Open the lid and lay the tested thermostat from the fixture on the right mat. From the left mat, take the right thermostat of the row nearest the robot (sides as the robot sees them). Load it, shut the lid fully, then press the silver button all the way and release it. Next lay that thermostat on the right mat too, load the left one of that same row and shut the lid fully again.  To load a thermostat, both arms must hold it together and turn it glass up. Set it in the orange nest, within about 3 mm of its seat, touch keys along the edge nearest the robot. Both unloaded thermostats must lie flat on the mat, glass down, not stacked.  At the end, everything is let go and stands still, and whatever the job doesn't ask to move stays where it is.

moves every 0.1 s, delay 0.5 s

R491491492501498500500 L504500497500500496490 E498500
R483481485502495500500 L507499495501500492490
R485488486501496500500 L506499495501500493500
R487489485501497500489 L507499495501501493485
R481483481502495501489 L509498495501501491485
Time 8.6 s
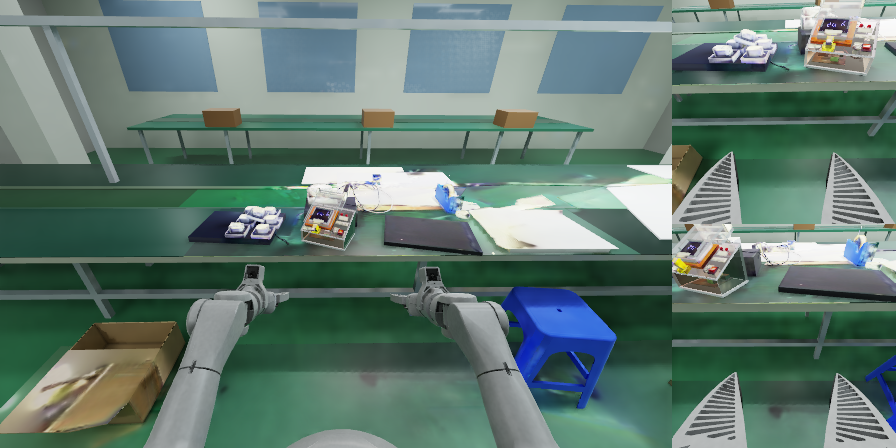C530 R562661411499563577600500501119e553603263 L445660411496563578600503502119e438603263 E500530

R478481479502494501495 L508498494501500490494
R478482478502494500493 L510498493501500489485
R477480478502494500493 L510498493501501489485
R478481479502494501500 L510498493502501490494
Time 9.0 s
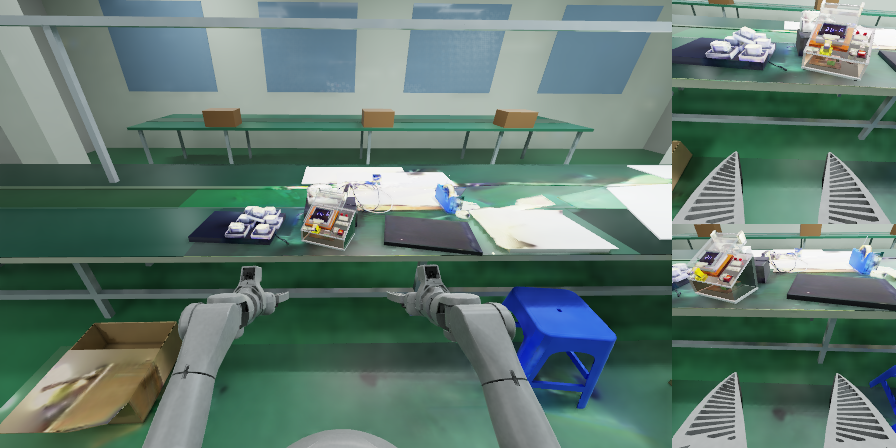C530 R557655408496561579600500505116e553604258 L447659410502562578600494502104e438604261 E500530

R478480479502494501493 L509498493502501490485
R477481478502494501493 L510499493501501489485
R478482480502495501500 L508498494501500490494
R487491487501497500500 L506500496501500494500
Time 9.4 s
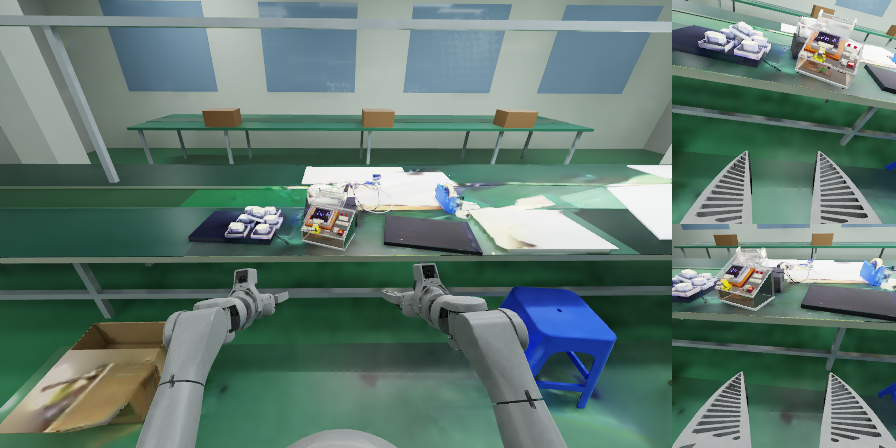C530 R549645401490558581599500513102e554605251 L451659407511560579598480501080e439604257 E500530

R489493489501497500495 L506500495501500494485
R488492489501497500495 L507500495500500492485
R488492489500497500500 L507501494500500493494
R490494490500497500500 L507501495500501494500
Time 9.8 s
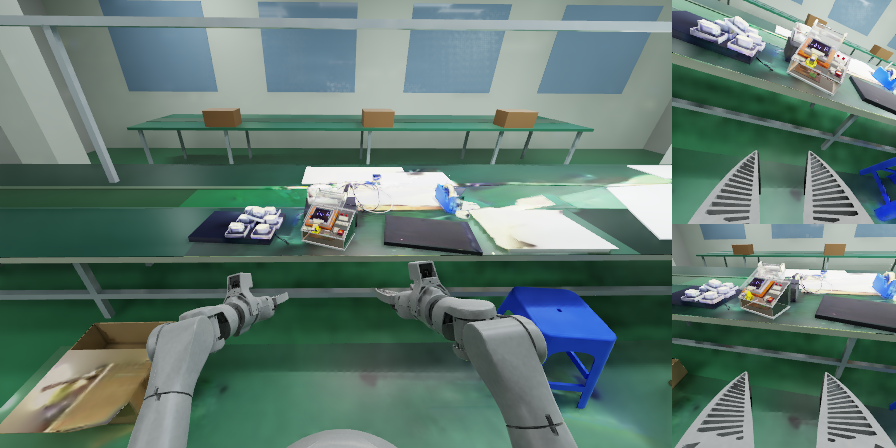C530 R541636393483555582598500520093e556606244 L454657405521556580594466500060e439605254 E500530

R492495492 L504501496500501495500
R493497493500498501500 L504501496500500495485
R493498494 L504501496500500495485
R494498495500498500500 L505501496501500495494
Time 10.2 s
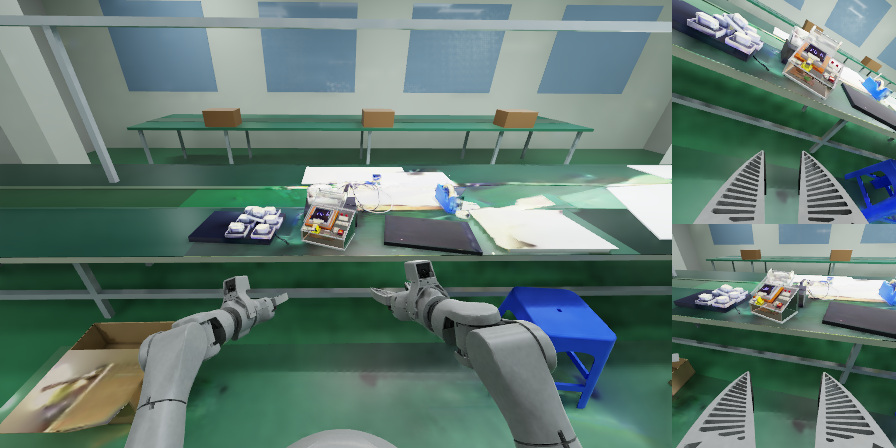C530 R537632389480553583597500523089e557606241 L456657403526553581590457499044e439605252 E500530

R494498495 L504501496501500495500
R494499494 L504501496500500495500
R494499494 L504501496500500495500
R496499495500499500500 L504501497500500496500
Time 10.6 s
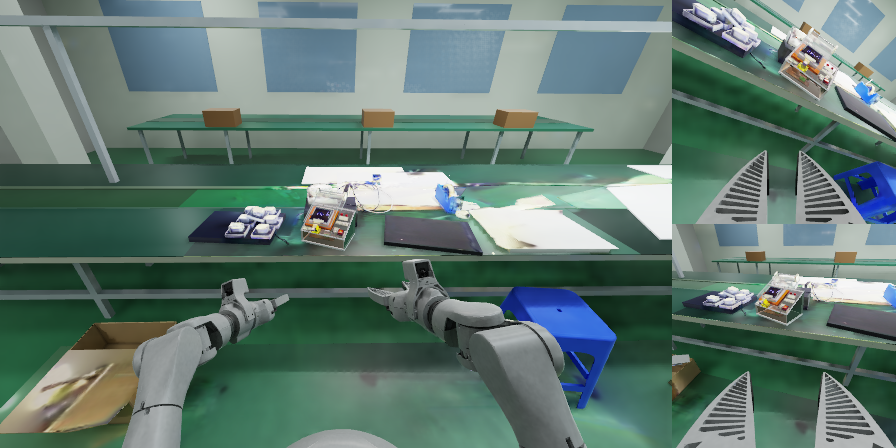C530 R534629387478552582597500526089e557606240 L458656402530550581587451498033e440605250 E500530

R498500497 L502502498
R498501498
R498500499
R498500499
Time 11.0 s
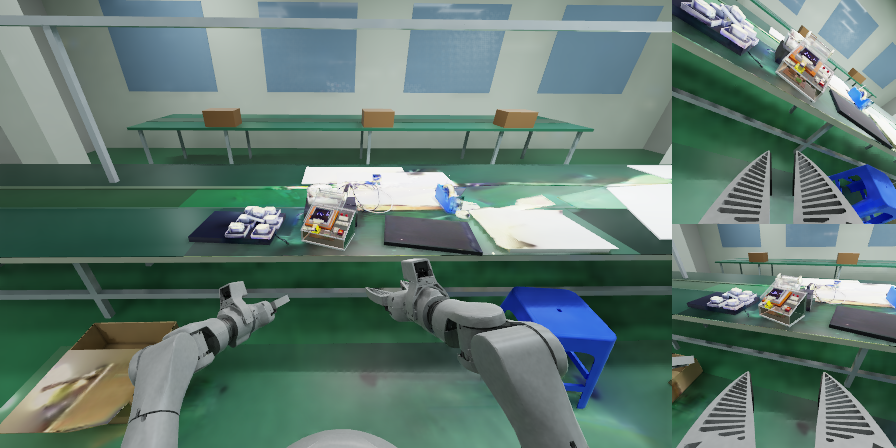C530 R533628386477552582596500527089e558606239 L460656401534547582584445497029e440606249 E500530

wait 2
L504498500500501499500e498500500
L514493502502503497500e496499501
L527488504504506495500e492499503
L538481504506508493500e489498504
L545476503507509491500e485497505
L550474499507510489500e482496507
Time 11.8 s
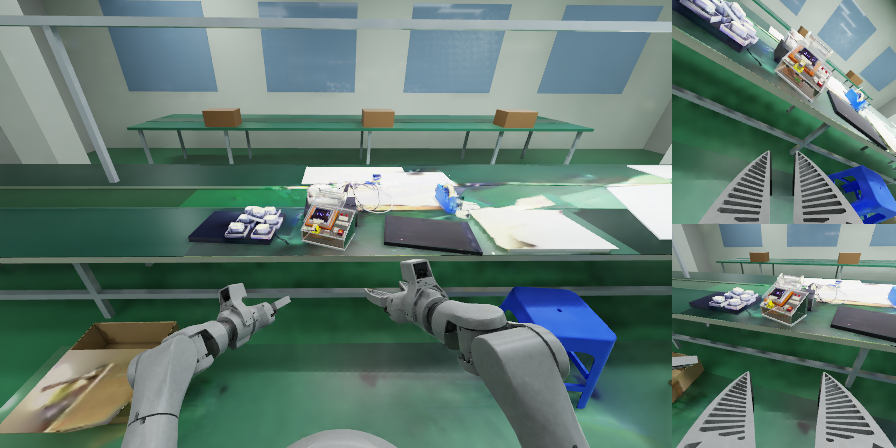C530 R532628385476552582596500528089e558606238 L461656400535546582582443497029e440606249 E500530

L550475493506511488500e480495507
L547476489505511486500e479494508
L541479486504509485500e478493508
L532483484502507485500e477492508
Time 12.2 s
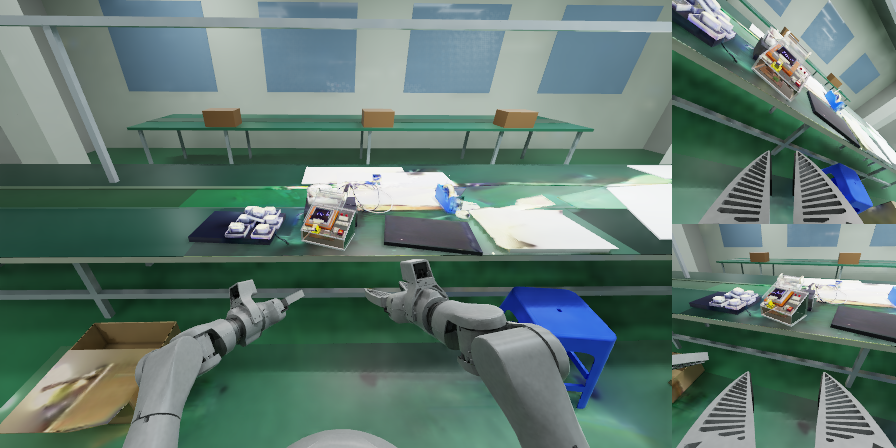C530 R532628385476552582596500528089e558606238 L474649401547536581575435486029e437605250 E500530

L520490483500506485500e477491507
L508498484498503485500e478490507
L497504487496500487500e478489507
L485512490495498489500e479489506
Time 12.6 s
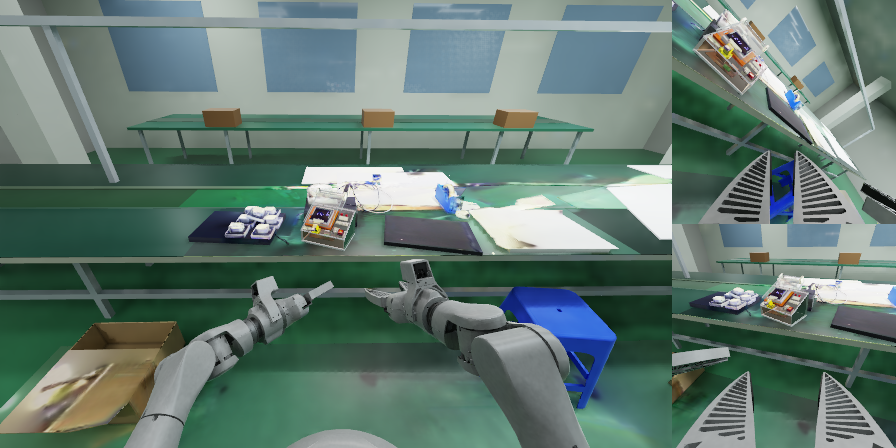C530 R532628385476552582596500528089e558606238 L497638398565517574556423470029e430603252 E500530

L475519492494496490500e481489506
L467525495493494492500e482489505
L462527498494493495500e484489505
L460527499494493497500e486490505
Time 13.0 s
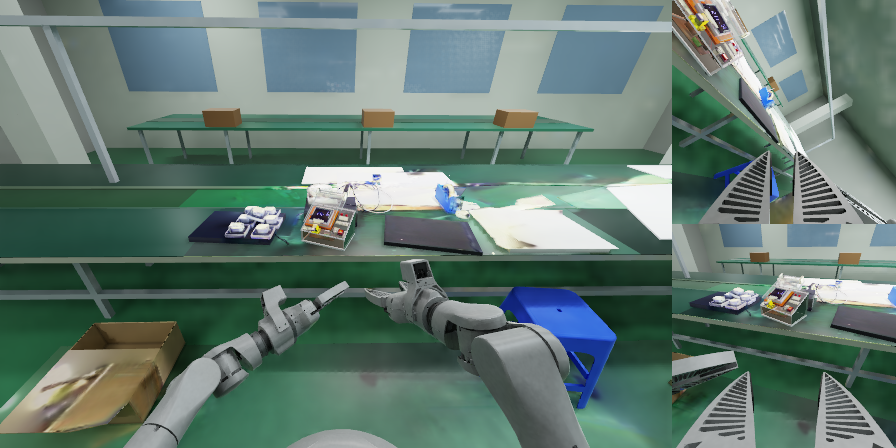C530 R532628385476552582596500528089e558606238 L506633390572501570533411467029e421599255 E500530

L460524500495493498500e488491504
L465521500496494499500e491493504
L473516500497495500500e493495503
L484509501499497500500e496497502
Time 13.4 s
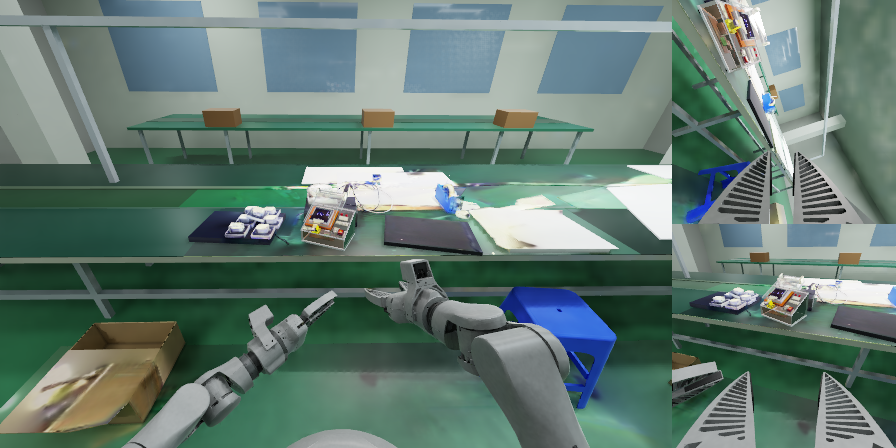C530 R532628385476552582596500528089e558606238 L496640387567496575520405478029e414595257 E500530

L493503501e499499502
L499500501
hold
hold
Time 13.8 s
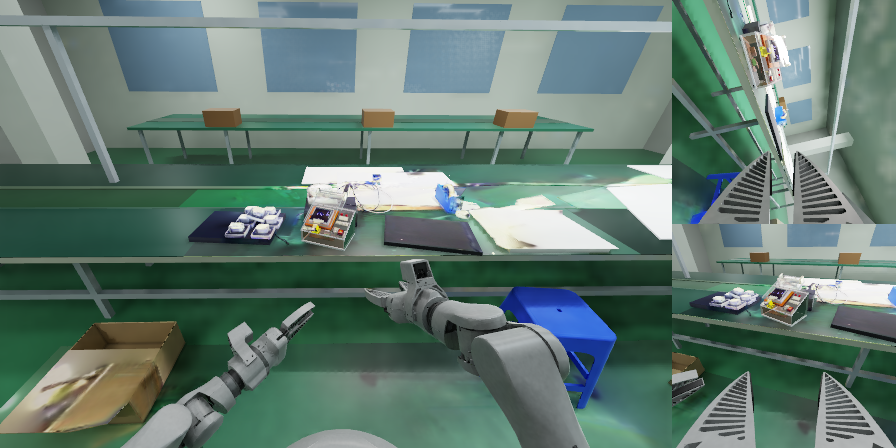C530 R532628385476552582596500528089e558606238 L482649386559499581518402486029e410592258 E500530

hold
hold
B505502499
B509505497
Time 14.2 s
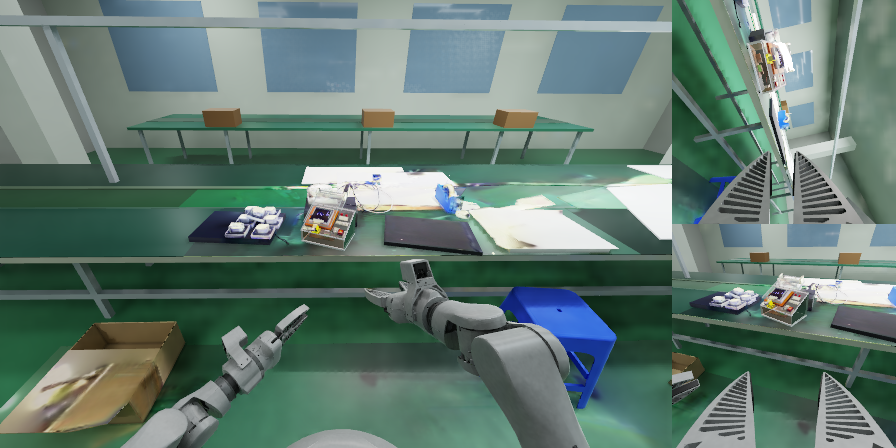C530 R532628385476552582596500528089e558606238 L478651386557500582518402487029e409592258 E500530

B513507496
B517509495
B519510495
B520511495
B520511495
B520511495
B520511495
B520511495
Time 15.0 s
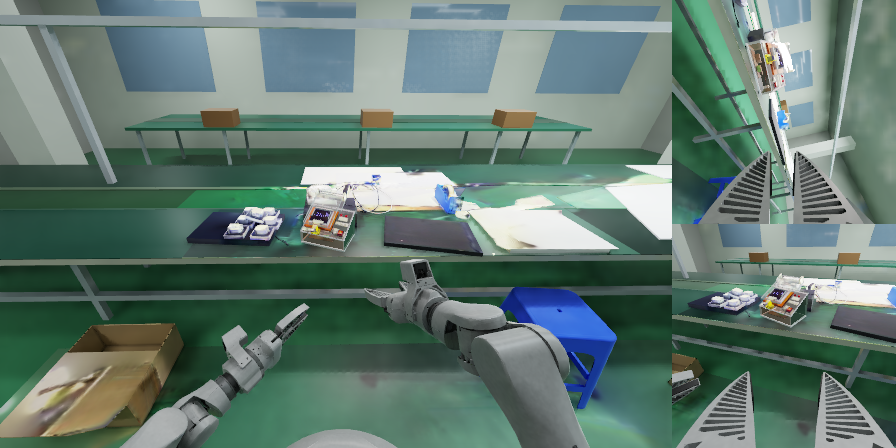C530 R532628385476552582596500528089e557606239 L478651387557500582518402487029e409592259 E500530

B519511495
B519511494
B519511494
B520511495
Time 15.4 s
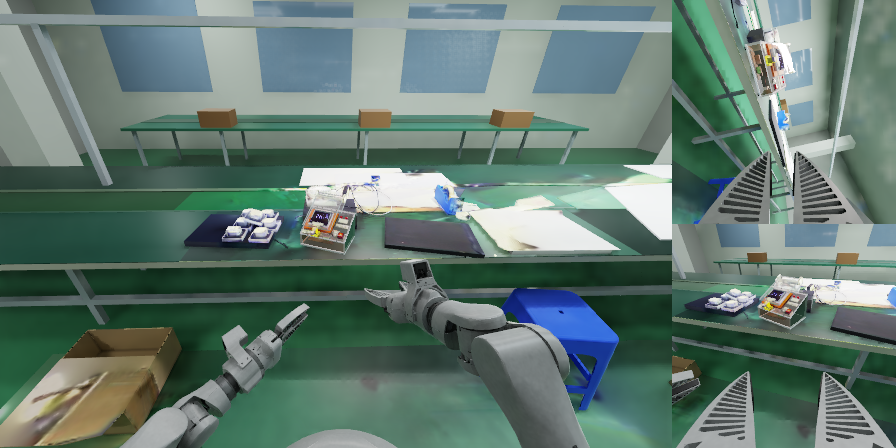C530 R533626388476552582596500528089e559605242 L480650390557500582518402487029e410591261 E500530

B520511495
B520511495
B520511495
B520511495
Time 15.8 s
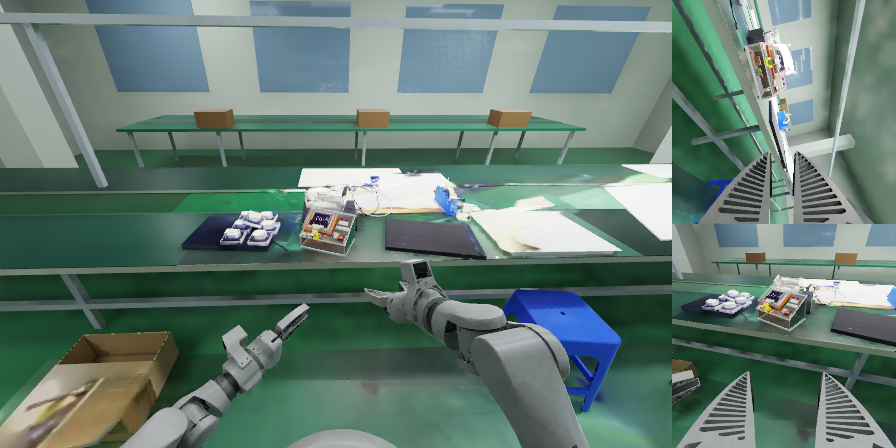C530 R529628381478552582596500526089e553606234 L476651384559500581518402487029e405592256 E500530

B520511495
B520512495
B520512495
B519512495
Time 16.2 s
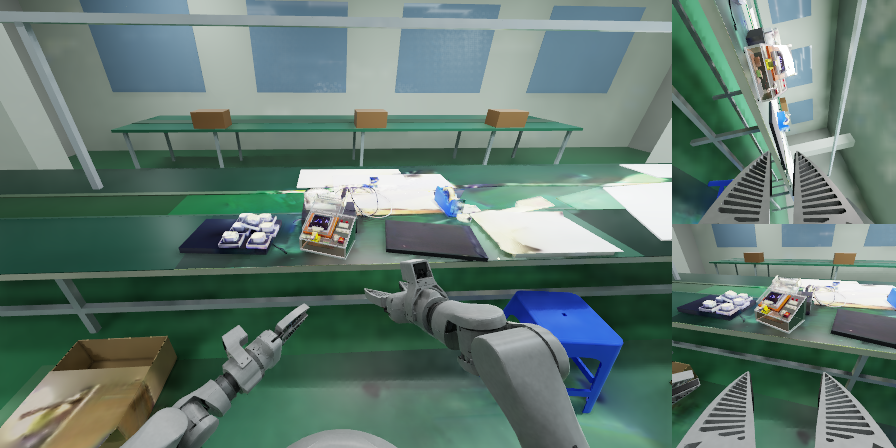C531 R529630387477552582596500527089e554608240 L476653389558500582518402487029e405594261 E500530

B519511495
B519511495
B520511495
B520511494
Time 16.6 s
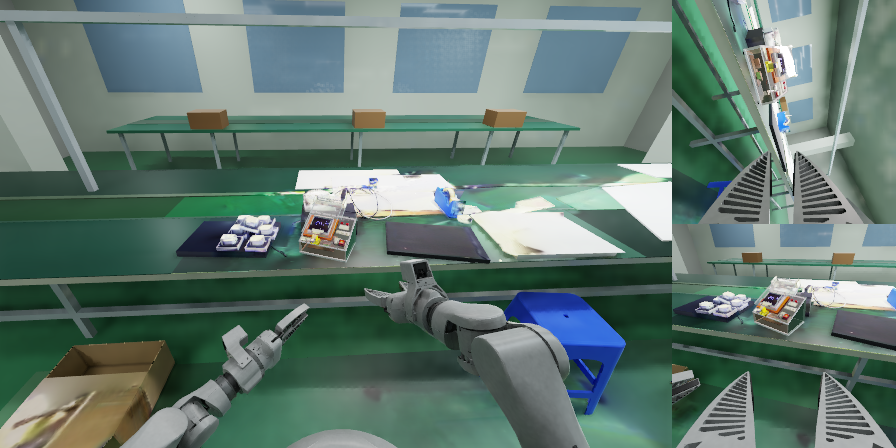C530 R532626385477552582596500527089e557604238 L479649387558500581518402487029e408590259 E500530

B520511494
B520511495
B520511495
B520511495
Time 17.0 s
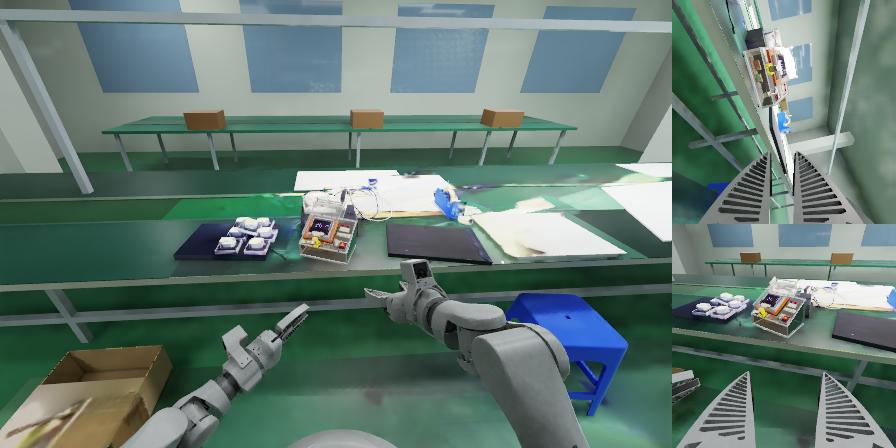C530 R529632386476552582596500528089e555610239 L476655388557500582518402487029e406596259 E500530

B519511495
B519511495
B519511495
B519511495
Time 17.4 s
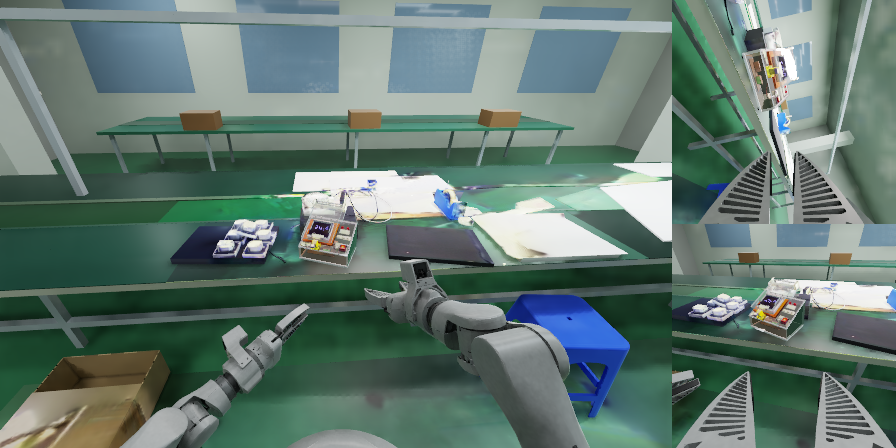C530 R533629388477552582596500528089e558607242 L480652390558500582518402487029e409593262 E500530

B520512495
B520512495
B520512494
B520511495
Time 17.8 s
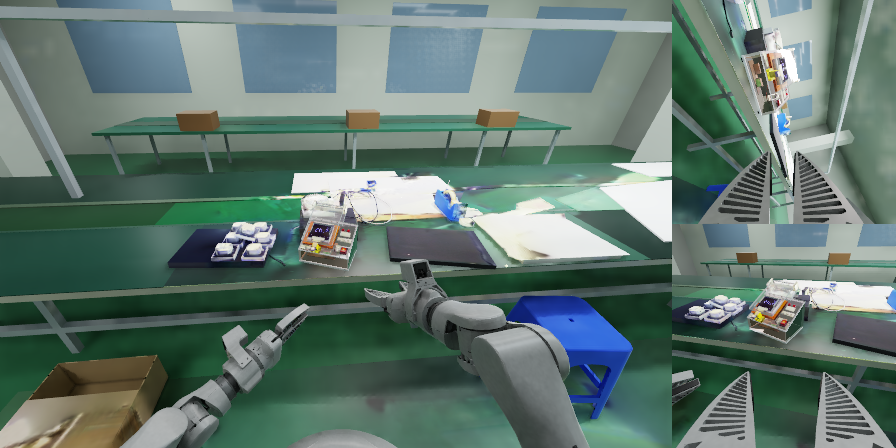C530 R535628387476552582596500528089e561606240 L482651388557500582518402487029e412592260 E500530

B520511495
B520511495
B520511495
B519511494
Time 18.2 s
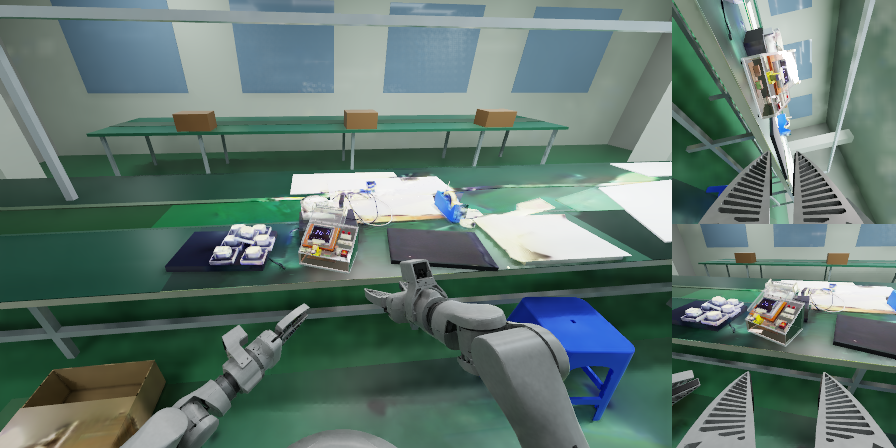C530 R531628386476552582596500528089e557606239 L478651388557500582518402487029e408592260 E500530

B519511494
B519511495
B519511495
B520512495
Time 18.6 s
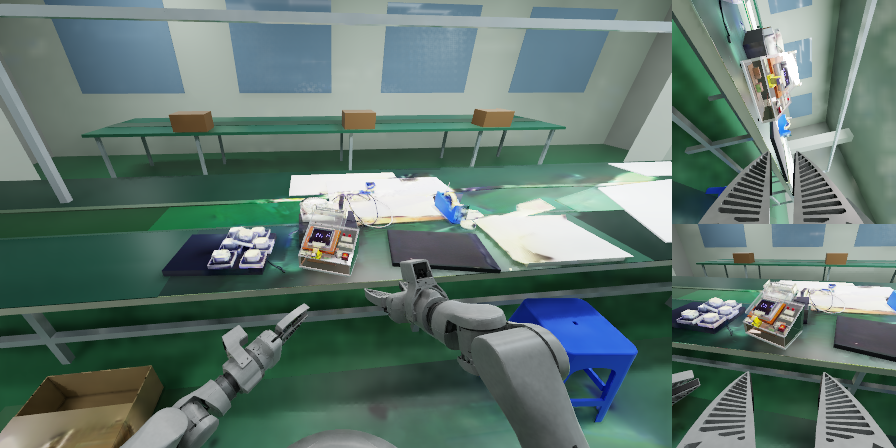C529 R529627385477552582596500527089e554605238 L476650387558500582518402487029e406591259 E500530

B520512495
B520512495
B520511495
B520511495
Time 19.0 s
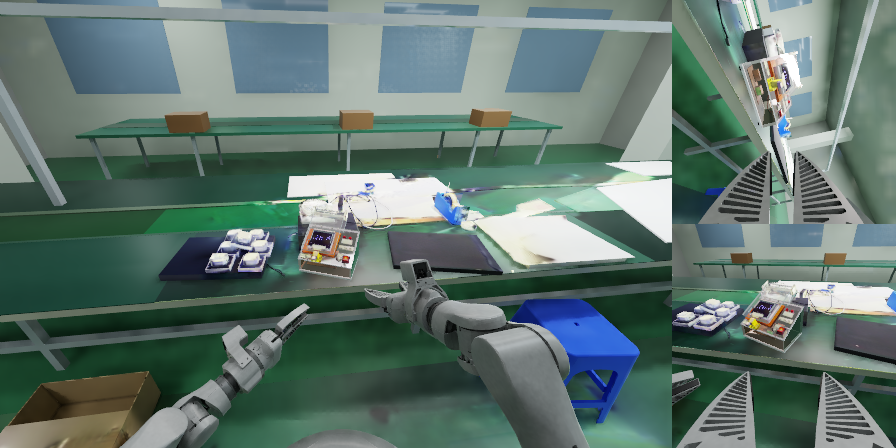C530 R531631387476552582596500528089e557609240 L478654389557500582518402487029e408595260 E500530

B519511495
B519511495
B519511495
B519511494
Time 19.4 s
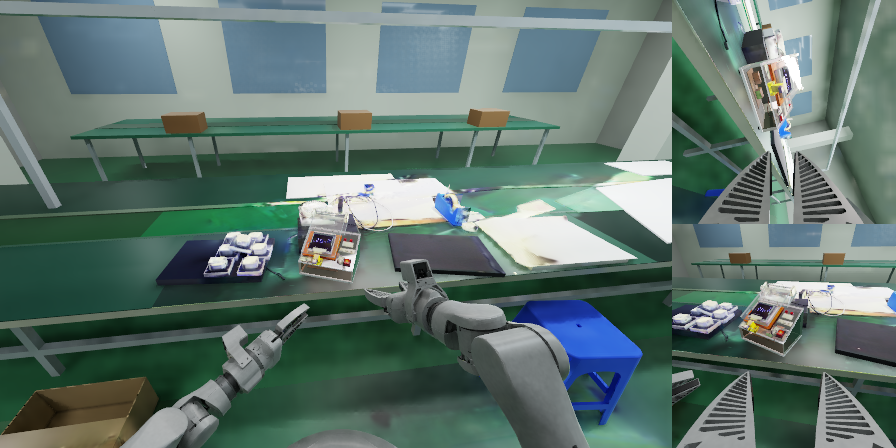C530 R532627386476552582596500528089e558605240 L479650388557500582518402487029e410591260 E500530

B520512494
B520512495
B520512495
B520512495
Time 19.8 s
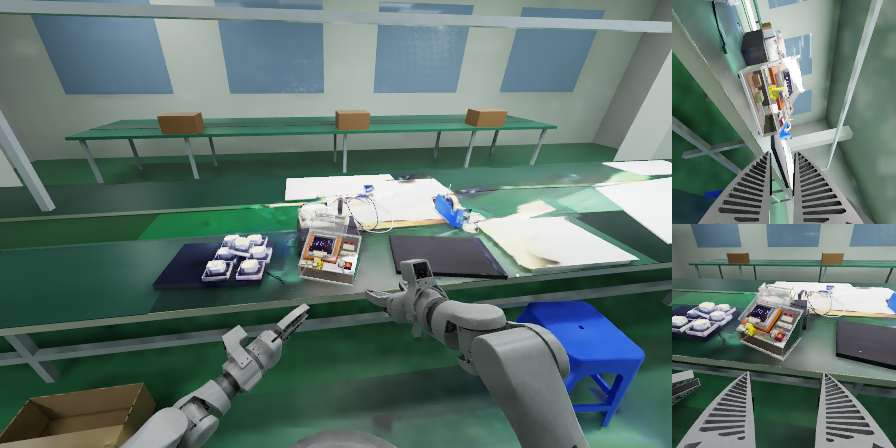C531 R533633384476552582596500528089e560612237 L480657385557500582518402487029e411598256 E500530

B520511495
B519511495
B519511495
B519511494
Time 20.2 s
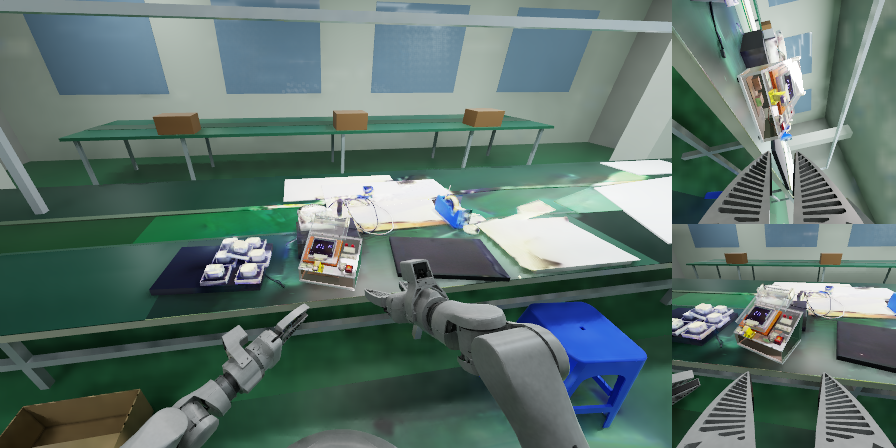C531 R534630386477552582596500527089e559608239 L480653388558500582518402487029e410594260 E500530

B519511494
B520511495
B520511495
B520512495
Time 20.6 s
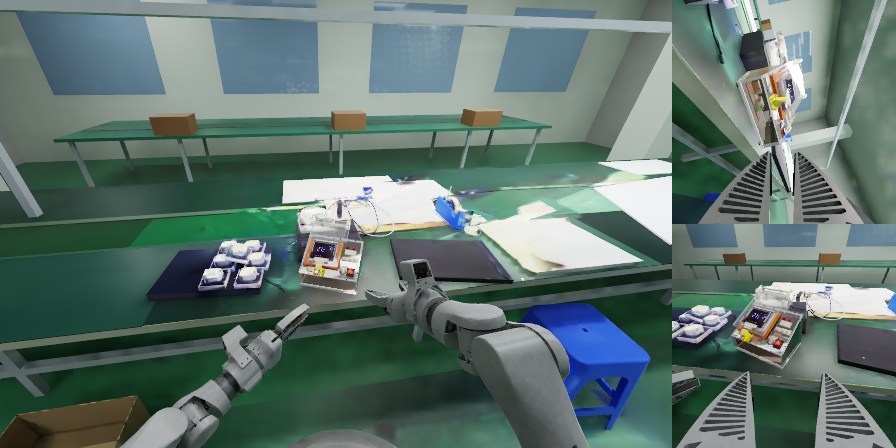C530 R534627386477552582596500526089e558605239 L481650389558500581518402487029e409591261 E500530

B520512495
B519512495
B519512495
B519511494
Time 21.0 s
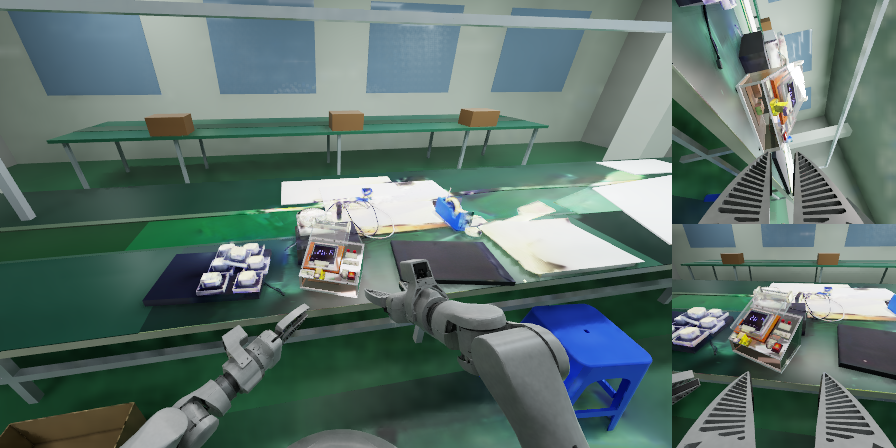C530 R531629386477552582596500527089e556607239 L478652388558500581518402487029e407593261 E500530

B519511495
B520511495
B520511495
B520511495
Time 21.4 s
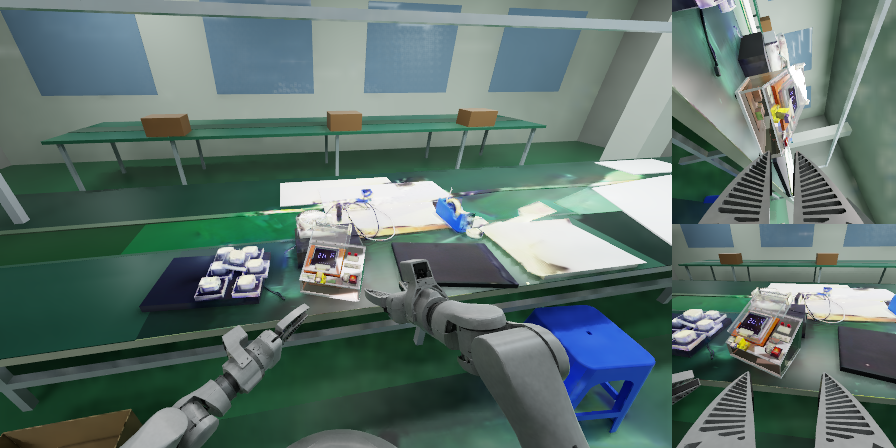C530 R532627393476552582596500528089e558605246 L479650395557500582518402487029e409591267 E500530

B520512495
B519512494
B519512494
B519511495
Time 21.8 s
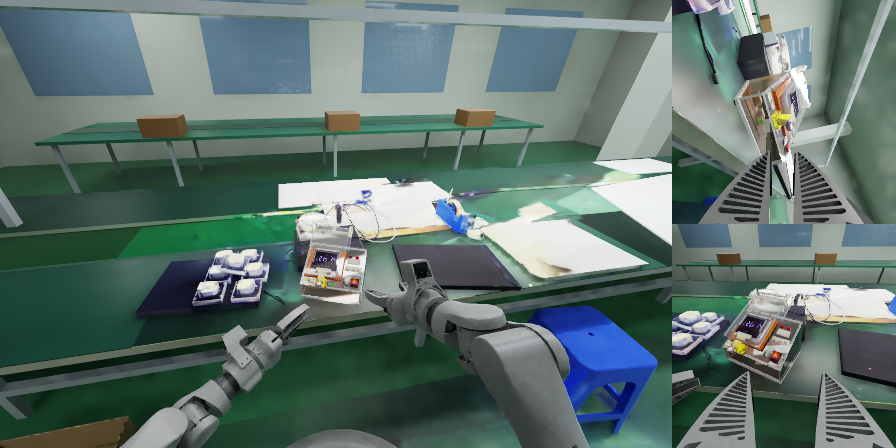C529 R532624387476552582596500528089e558603240 L479647389557500582518402487029e409589260 E500530

B519511495
B520511495
B520511495
B520512495
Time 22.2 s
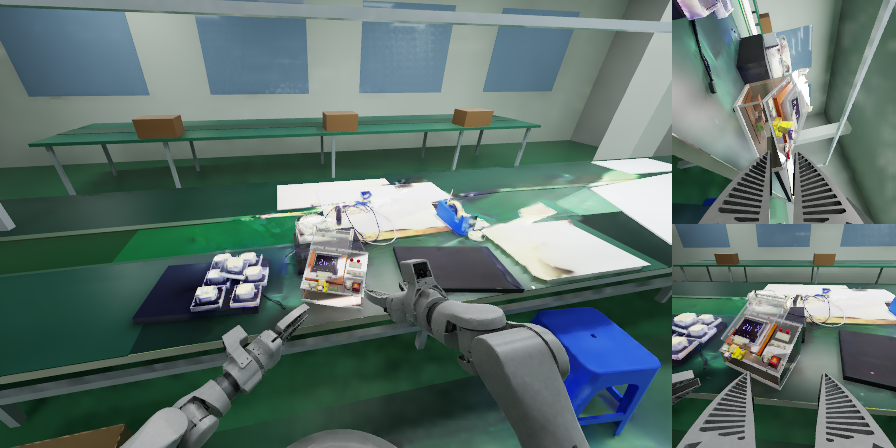C530 R529626385478552582596500526089e553605238 L476650388559500581518402487029e404591260 E500530

B519512495
B519512495
B519511495
B519511495
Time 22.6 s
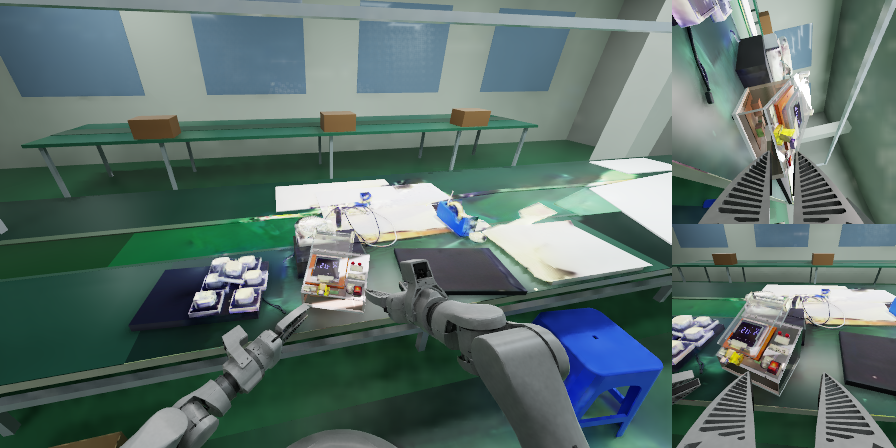C529 R533626387477552582596500527089e558604240 L480649389558500582518402487029e409590261 E500530

B520511495
B515509496
B511507497
B507505499
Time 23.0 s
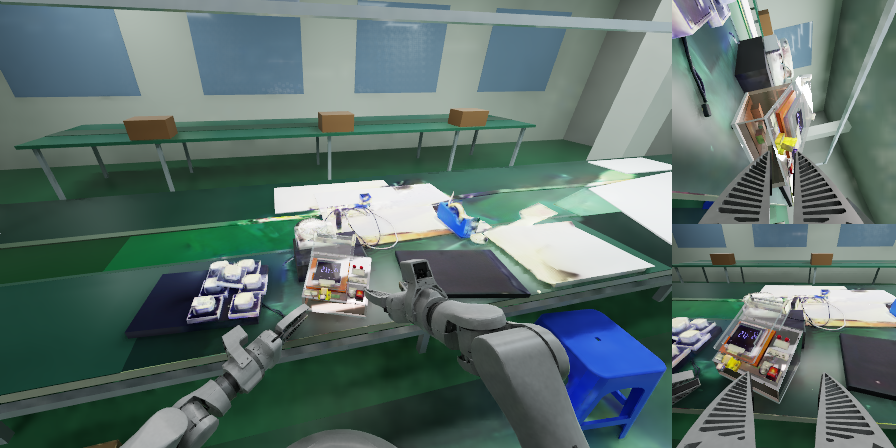C530 R533633390477552582596500527089e558611243 L480656392558500582518402487029e410597264 E500530

hold
hold
hold
hold
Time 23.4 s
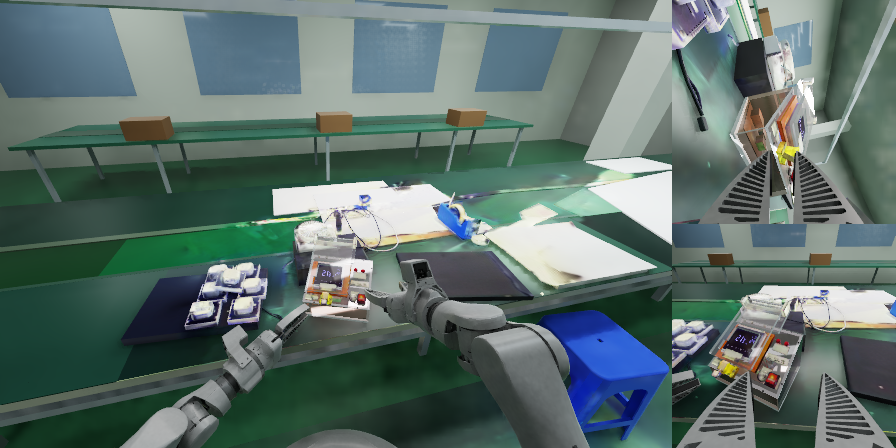C530 R531629385477552582596500527089e555607238 L478652388558500581518402487029e406593260 E500530

hold
R500500500500499503500 L504493512499501500500
R501500499500499505500 L507486525
R503501499500500504500 L505486521
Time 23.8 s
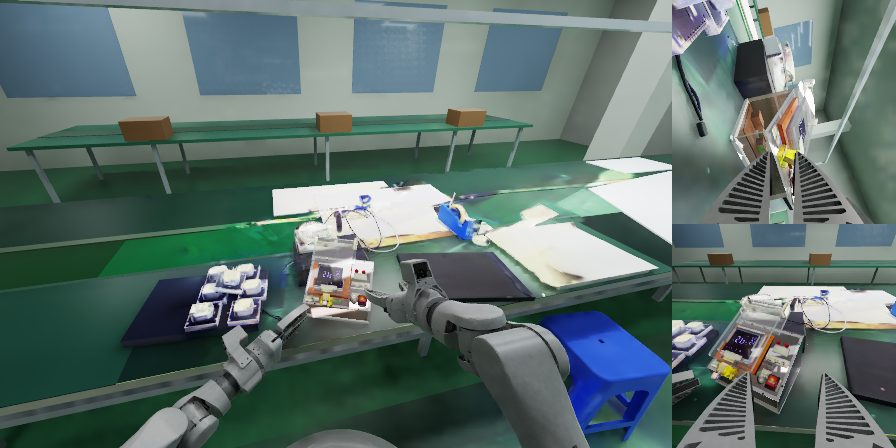C530 R531630383476552582596500528089e557608236 L478653385558500582518402487029e408594257 E500530

R502501499500499506500 L505488518500500500500
R503500499499498508500 L505490519
R504501498499498510500 L505487520
R503500498500498511500 L504489518
R503501497499498510500 L502488510
R503501497499498510500 L500484503
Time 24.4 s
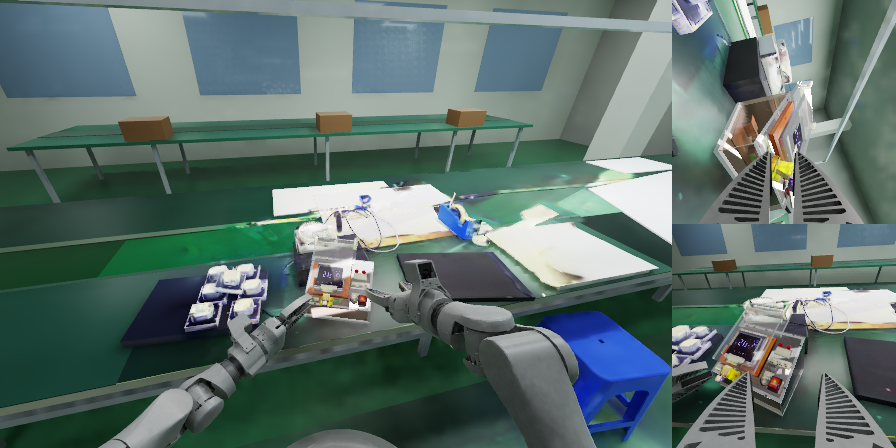C530 R531629383472550582595505529089e558608235 L480649392558501581518402488029e409593261 E500530

R504500498500498511500 L498474495501499499500
R504500498499498511500 L498469491501498499500
R503500498499498509500 L499467490501497499500
R503499499500499508500 L499466492501497498500
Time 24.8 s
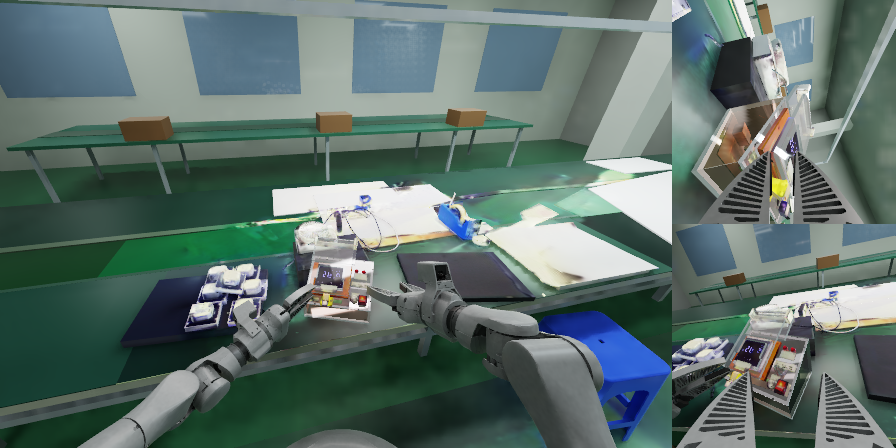C530 R532628382463545581593519532089e558608235 L482645399559501581519402488029e409592264 E500530

R503499501500499507500 L499470493
R503500500499499507500 L500470497500498499500
R503499500500499507500 L500467500501497499500
R503497501501499507500 L500463501501497498500
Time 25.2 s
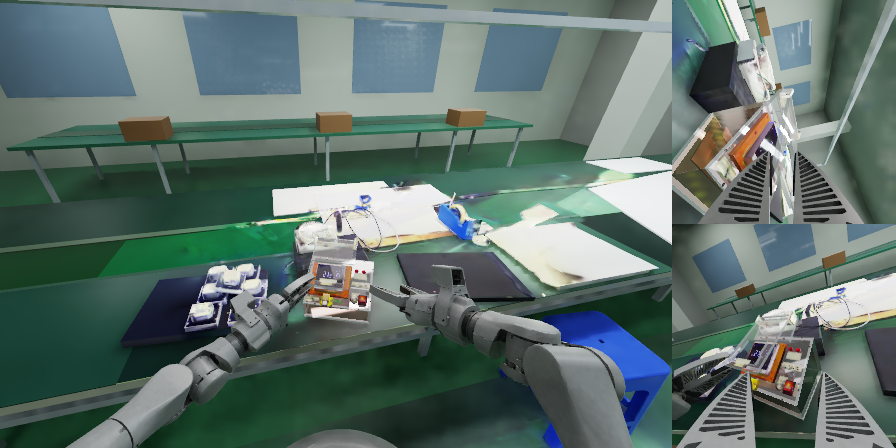C530 R533628381453540579588532536089e559608235 L482634398557500582518403487029e405591259 E500530

R503498501500500504500 L499477500
R503499501500500504500 L500478504501499498500
R503498500500499506500 L500472510501498498500
R504498501500499507500 L500463514501497498500
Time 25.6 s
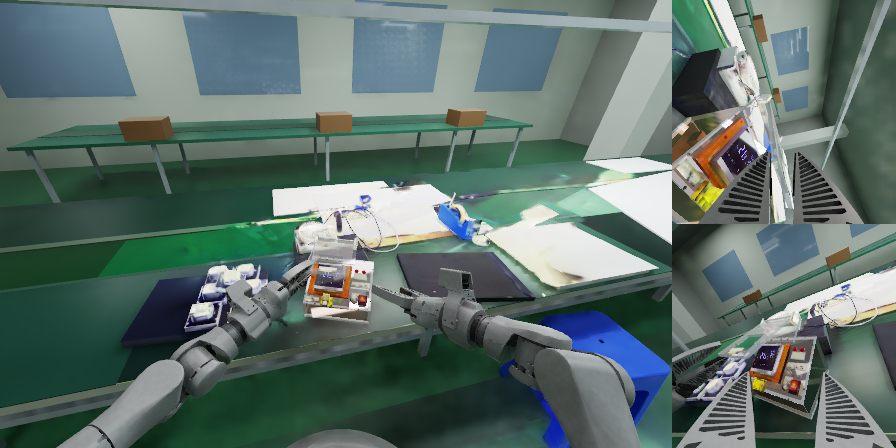C530 R534628380448535578583541537089e559608236 L482621396554498584517402487029e402590253 E500530

R503497502500499505500 L500472510
R503497502500499505500 L500474513502498499500
R504496501500499506500 L501471519502497498500
R504497501500499507500 L502465523502497498500
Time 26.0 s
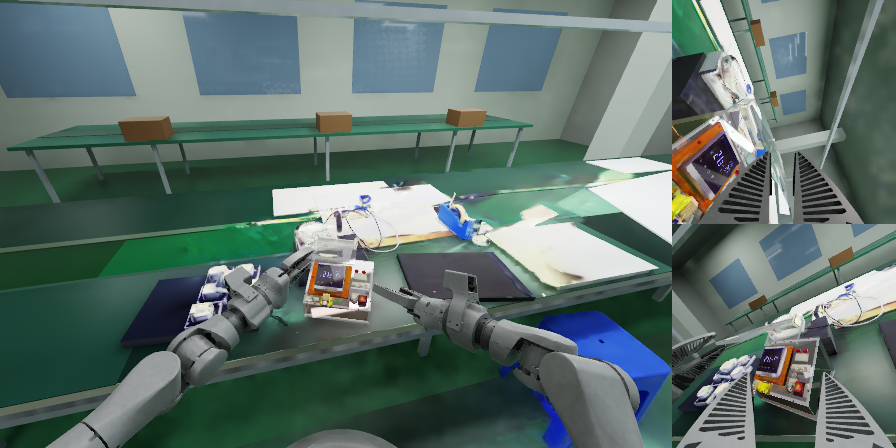C530 R534627380444531577579547538089e560608236 L483610397553497585516402487029e401589251 E500530

R503497502501500504500 L501476515
R504497502501500505500 L502478517501498498500
R504496501500499508500 L503477524501498498500
R504498501500499507500 L502479521501498498500
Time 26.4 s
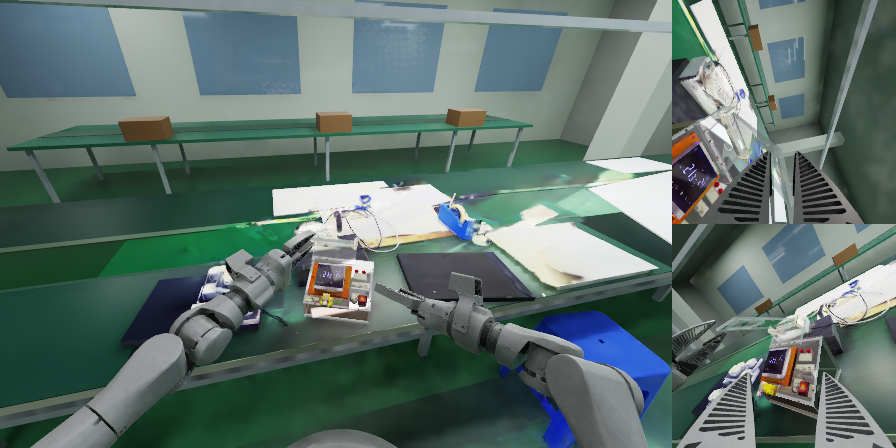C530 R534627379440527576575554540089e560608237 L483600402550496586515402486029e401589253 E500530

R504496501500498507500 L500483519
R505495501500498509500 L501487519501498498500
R505496501500499510500 L495495499501498502500
R505496501500499510500 L489505478500498506500
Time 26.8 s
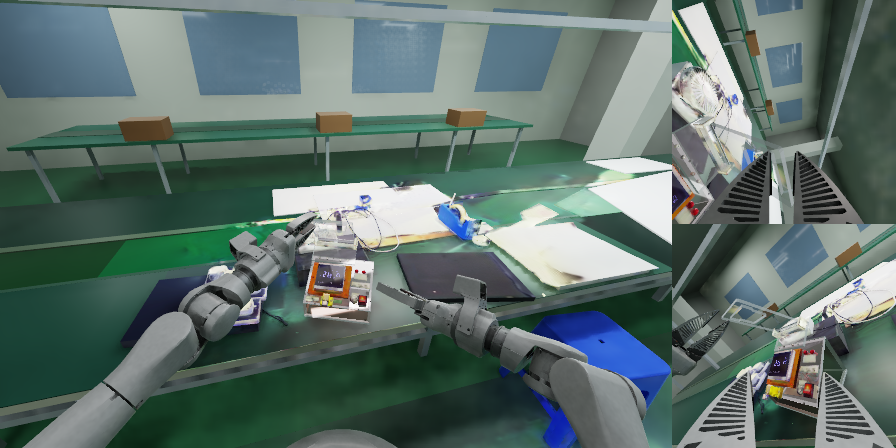C530 R535626379437522575569559541089e561608238 L485591410548494588514402486029e404590258 E500530

R504497502500499507500 L490509480499499505500
R505497502500499507500 L499517489498499510509
R505495501501498509500 L503519494499498517509
R506495501501498510500 L506520494499497519512
